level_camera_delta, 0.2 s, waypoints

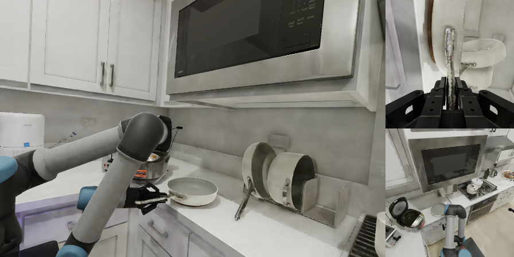R -101 325 763, 88 13 46, 9 -99 11, 12. Camera 386, 0 4 100, 100 -7 0

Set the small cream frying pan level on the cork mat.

R500500500500500500530
